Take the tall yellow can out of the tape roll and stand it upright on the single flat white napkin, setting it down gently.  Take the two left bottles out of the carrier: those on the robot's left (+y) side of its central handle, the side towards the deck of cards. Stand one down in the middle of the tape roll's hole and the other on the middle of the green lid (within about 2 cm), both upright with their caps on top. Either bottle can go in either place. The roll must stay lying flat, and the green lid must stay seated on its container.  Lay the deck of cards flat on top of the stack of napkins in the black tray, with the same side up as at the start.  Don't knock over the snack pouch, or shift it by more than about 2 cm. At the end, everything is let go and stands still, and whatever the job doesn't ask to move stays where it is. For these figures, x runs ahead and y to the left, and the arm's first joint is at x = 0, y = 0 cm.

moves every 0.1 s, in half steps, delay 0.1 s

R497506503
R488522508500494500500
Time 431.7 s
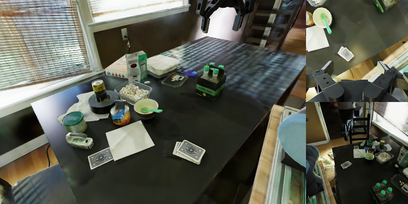C537 R546532370497600501598503517085

R473550513500488500500
R461580517498480499500
R448606516499474497500
R444626512499470497500
R440644500499466497500
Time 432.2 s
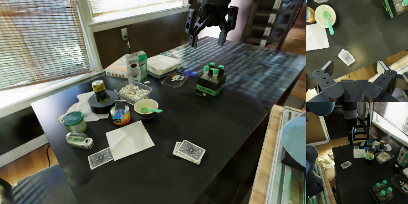C537 R538547373497600501595502530085

R444658484499464497500
R449666467499460497500
R459668452499460497500
R470666439499458497500
R486656428499460497500
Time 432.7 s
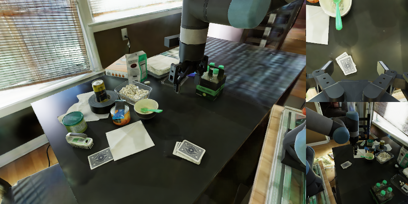C537 R526582369498600501583501556085

R498644418499460497500
R510628414499464497500
R518610417499466497500
R524590423499472497500
R526570435499476497500
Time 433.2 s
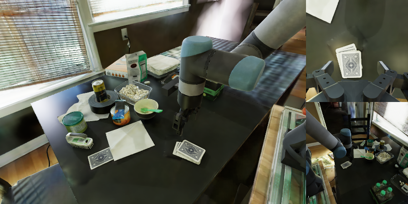C537 R526611351499600500563501578085

R524552449499482497500
R517532468501488498500
R510514485
R507506494
R506502496
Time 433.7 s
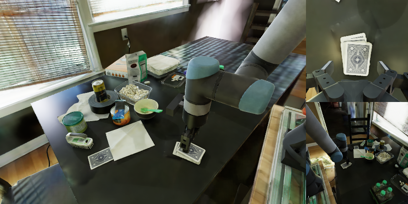C537 R528619343499600501554500584085

R506502496
R506502496
R505502498
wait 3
R500518500
R497554501
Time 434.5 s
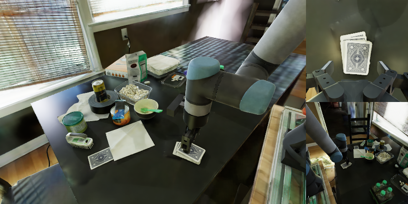C537 R529619343500600500554500584085

R500588500
R503582499
R503546497
R501514498
hold
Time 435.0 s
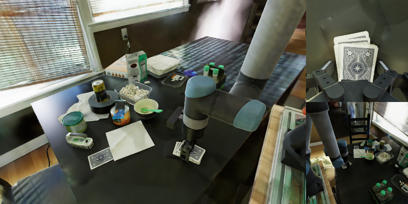C537 R529633343500600500554500584085

hold
hold
R500500500500500500460
R500498500500500500460
R500498500500500500460
R503494499498500499460
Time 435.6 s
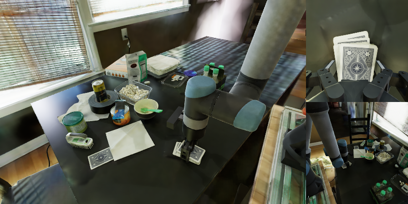C537 R529632343500600500554500584074

R500498500500500500460
R500496500500500500460
R497482501
R499464502
R503436514
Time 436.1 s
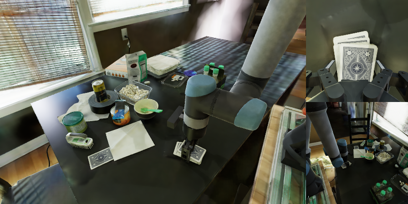C537 R530631343501600500554500584074

R509422527
R521414556499506502490
R530418576499510502490
R536420594501512503490
R536422594502510501490
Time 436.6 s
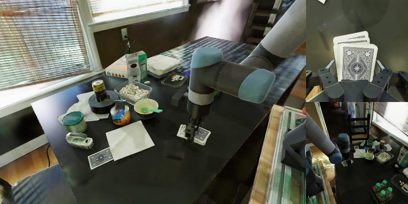C537 R534614353500600499557500582074

R538422595502512501490
R538422595500512500490
R538420595502512501490
R538420595502512501490
R536426587502510501490
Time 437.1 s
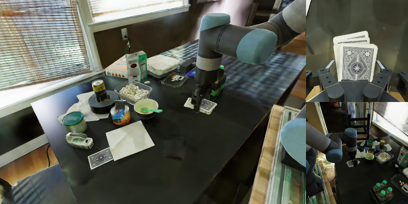C537 R543597373501600499564500576074

R534432582500506500490
R519458550
R508478523
R499496502
R499496502
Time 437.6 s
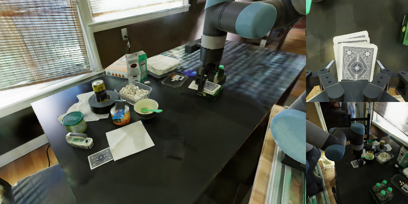C537 R548587385501600499567500574074

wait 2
R498496506
R491490522501502503490
R484484545
R473476573500504500490
R464472596498504499490
R456470616500506500490
R452472632500508500490
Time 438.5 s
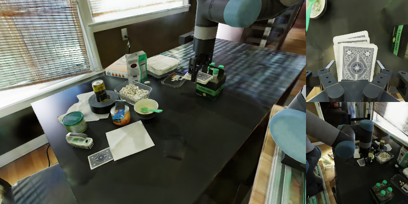C537 R543582400500600500569500572074

R448476647500508500490
R445480661498508499490
R444488669500508500490
R444496676498510499490
R445506678500510500490
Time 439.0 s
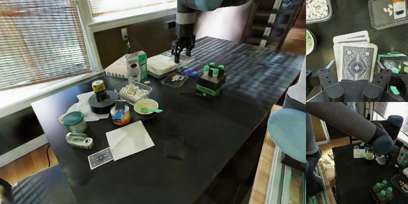C537 R531577434500600500573500568074

R447516677498510499490
R452528670500510500490
R456538666498510499490
R461548654500510500490
R465554643498510499490
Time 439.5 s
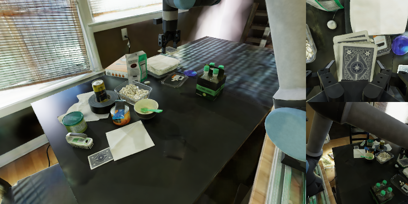C537 R519581474500600500578500562074

R471560628500510500490
R476560615498508499490
R481562598500508500490
R487558583498506499490
R491554567500506500490
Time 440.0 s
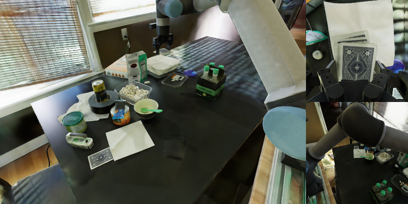C537 R513593500500600500582500557074

R492546553
R496538537500504500490
R498526521
R502516507
R502508501
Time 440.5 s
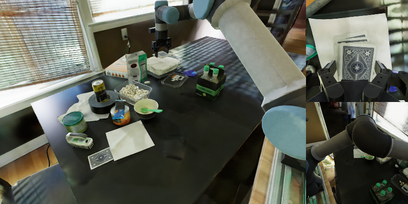C537 R511601510500600501583500555074

R502508501
R502506501
R502506501
R503504499
hold
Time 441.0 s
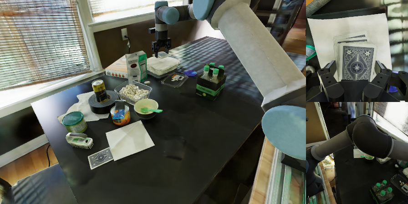C537 R511601510500600500584500555074

hold
hold
hold
R502516501
R511546500
R513560499
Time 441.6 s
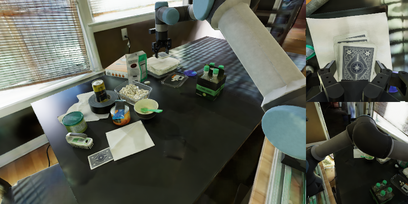C537 R512603510500600500584500555074

R512542498
R503514499
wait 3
R500504500
R500506500
R500506500
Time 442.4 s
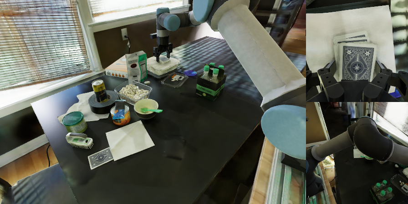C537 R513609510500600500584500555074

R500506500
R500506500
R500508500
R500506500
R500508500
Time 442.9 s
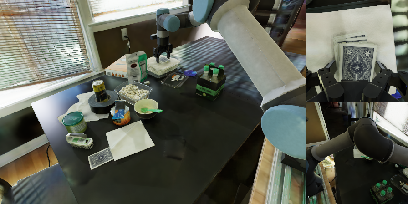C537 R513610510500600500584500555074

R500500500
hold
hold
hold
R500500500500500500514
R500500500500500500511
